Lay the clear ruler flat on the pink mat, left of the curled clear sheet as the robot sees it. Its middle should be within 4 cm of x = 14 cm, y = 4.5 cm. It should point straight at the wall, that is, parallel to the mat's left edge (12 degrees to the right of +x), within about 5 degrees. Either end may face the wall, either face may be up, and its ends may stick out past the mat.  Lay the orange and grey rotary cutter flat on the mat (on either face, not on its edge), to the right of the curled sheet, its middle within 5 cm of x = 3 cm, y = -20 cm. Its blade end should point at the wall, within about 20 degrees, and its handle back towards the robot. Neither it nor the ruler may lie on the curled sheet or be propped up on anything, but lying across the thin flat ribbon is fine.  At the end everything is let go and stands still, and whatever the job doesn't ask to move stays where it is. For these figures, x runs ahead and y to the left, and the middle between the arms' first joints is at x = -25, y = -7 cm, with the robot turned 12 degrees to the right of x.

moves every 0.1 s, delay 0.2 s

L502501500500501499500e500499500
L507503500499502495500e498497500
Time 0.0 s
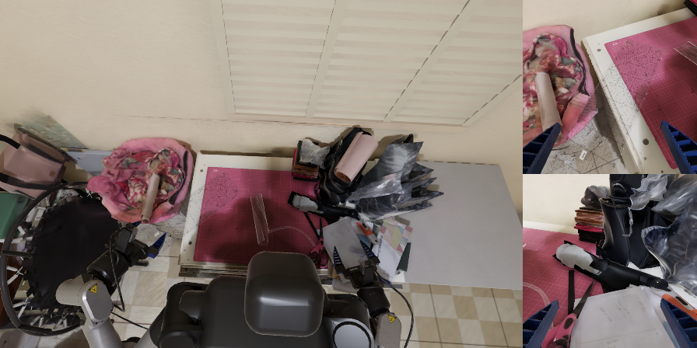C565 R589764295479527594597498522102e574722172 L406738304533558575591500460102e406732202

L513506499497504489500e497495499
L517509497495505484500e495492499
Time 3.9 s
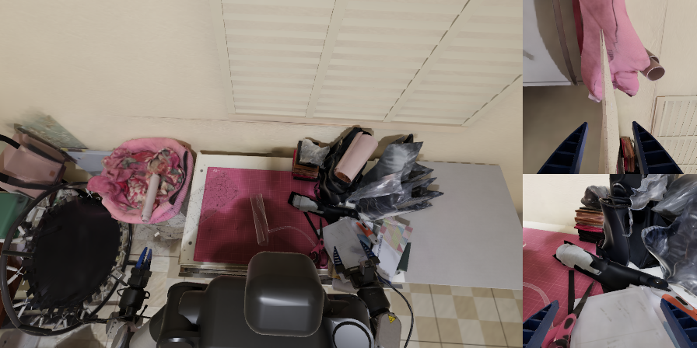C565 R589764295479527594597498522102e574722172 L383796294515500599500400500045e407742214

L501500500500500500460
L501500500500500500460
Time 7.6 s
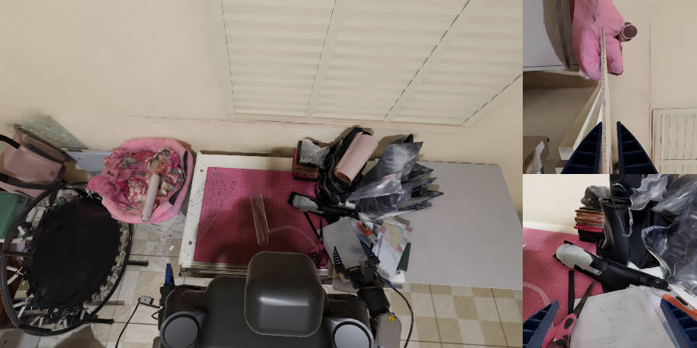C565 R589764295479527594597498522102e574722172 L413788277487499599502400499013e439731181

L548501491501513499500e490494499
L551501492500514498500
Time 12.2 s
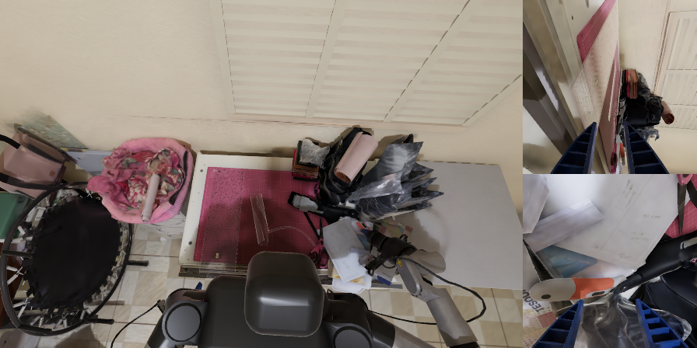C565 R614770309485589543409470530052e628688213 L446781259537514592505401513027e422708178

R517502511493463483500
R516502510493465486500
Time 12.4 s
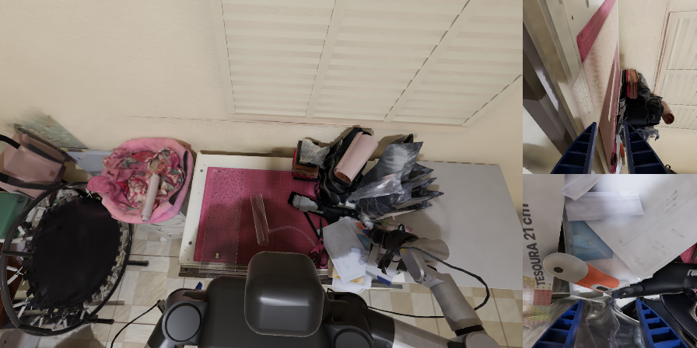C565 R618771311487593533401486502052e629684222 L446781259537514592505401513027e422708178

R514502507494473489500
R512501506495480492500
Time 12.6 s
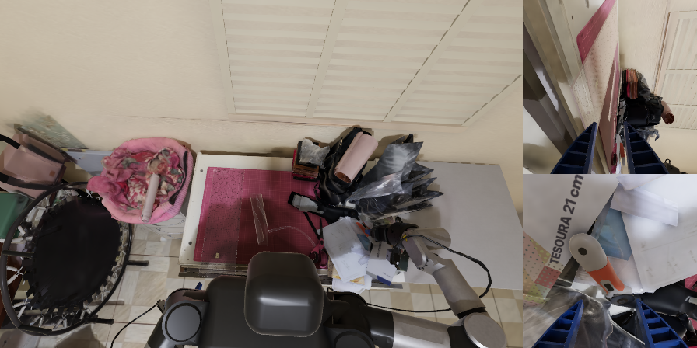C565 R621772313488596525403495475052e630679231 L446781259537514592505401513027e422708178

R506501502497490496500
R504500502
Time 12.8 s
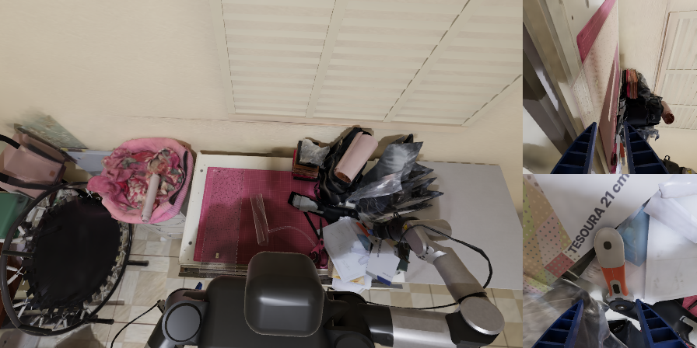C565 R623772314490598520408499460052e629675237 L446781259537514592505401513027e422708178

hold
hold
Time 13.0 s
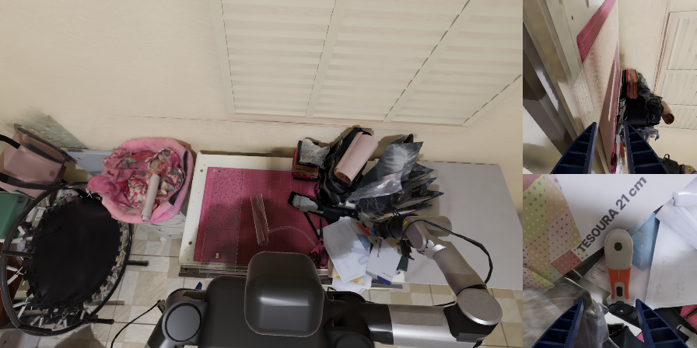C565 R624772314492598519409500459052e629674239 L446781259537514592505401513027e422708178

hold
R493508501498498499500
R486517503496495498500
R489523501495495498500
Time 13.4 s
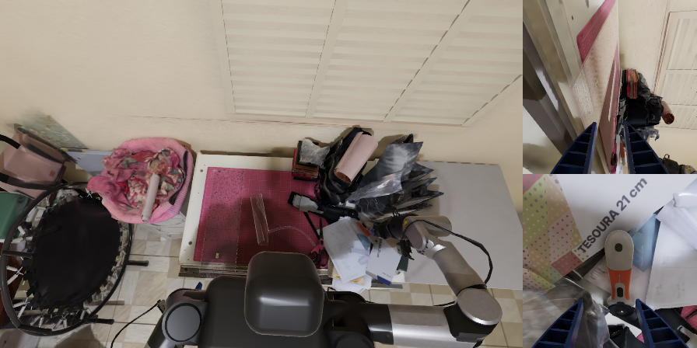C565 R623773315492598519409500458052e628672242 L446781259537514592505401513027e422708178

R495526499496497498500
R499524498
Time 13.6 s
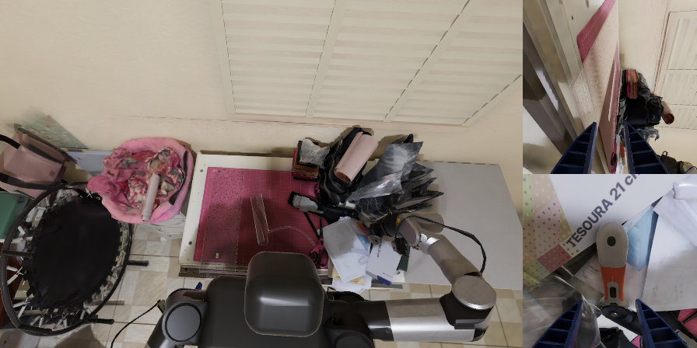C565 R619777316492598516411500454052e626669248 L446781259537514592505401513027e422708178

R500521498
R500517500
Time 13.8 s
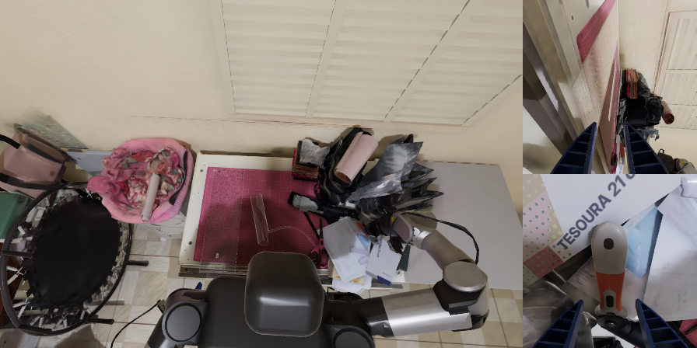C565 R619782316493599514411500453052e624668254 L446781259537514592505401513027e422708178

R500514500
R500507499
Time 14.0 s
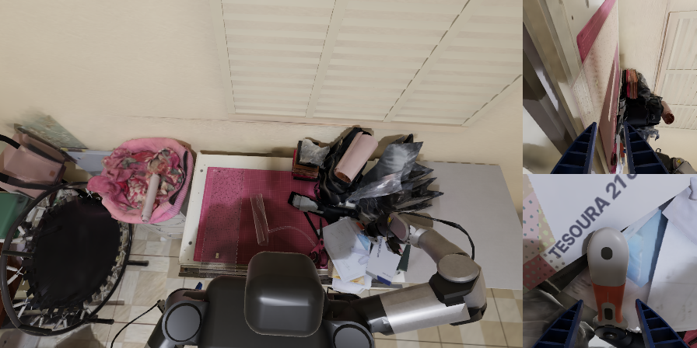C565 R618785317493599514411500454052e623668257 L446781259537514592505401513027e422708178

R501502499
hold
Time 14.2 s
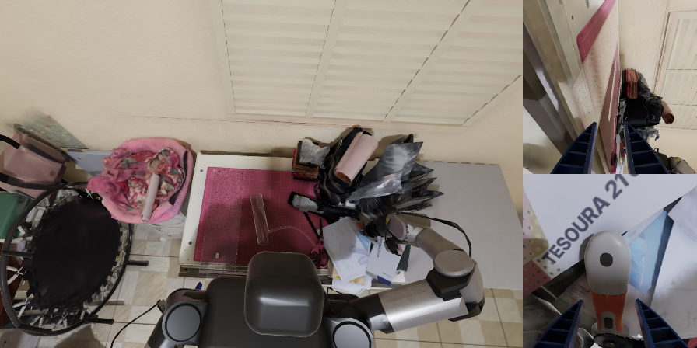C565 R618787316493599513411500453052e622669258 L446781259537514592505401513027e422708178

hold
hold
